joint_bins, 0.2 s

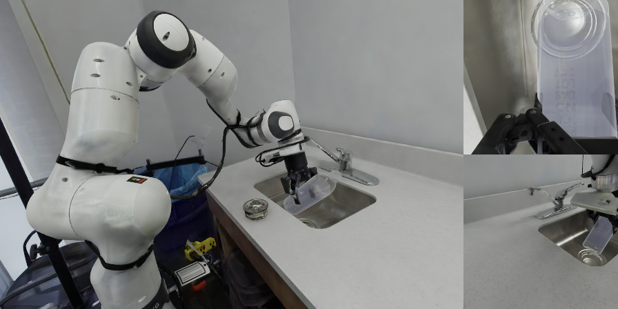R joints 47 28 -34 -117 -2 134 110, 557 90 -10, -6 -30 -95, 100 -6 -4, 65. Camera 69 -427 430, 40 86 -32, 87 -47 -17

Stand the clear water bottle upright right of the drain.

138 140 120 137 110 113 142 73
